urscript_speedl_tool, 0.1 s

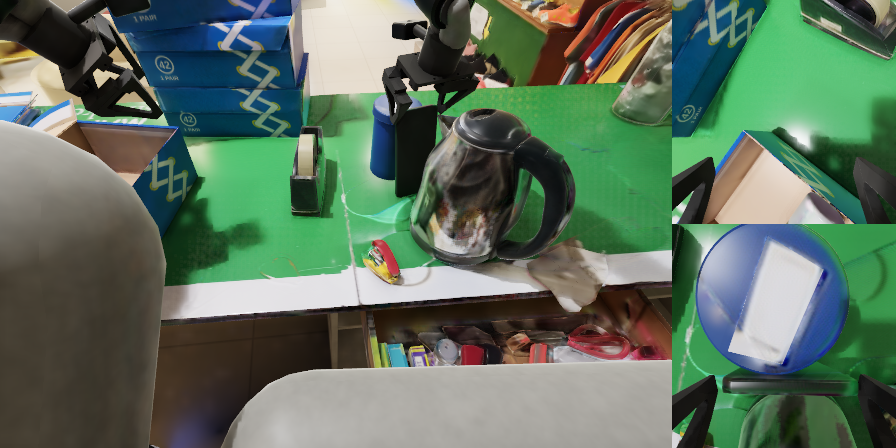R 140 288 522, -9 97 23, 93 -1 37, 89. L -275 222 460, 38 81 45, 50 23 -83, 88. Base. Camera 446, 0 74 67, 100 0 0

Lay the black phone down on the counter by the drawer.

speedl(in_tool([-0.033, 0.026, 0.069, -0.04, -0.07, 0.01]), a=5) # right
rq_move(2) # right
speedl(in_tool([0.000, 0.000, 0.000, 0.00, 0.00, 0.00]), a=5) # left
rq_move(0) # left
set_base([0.000, 0.000, 0.00])
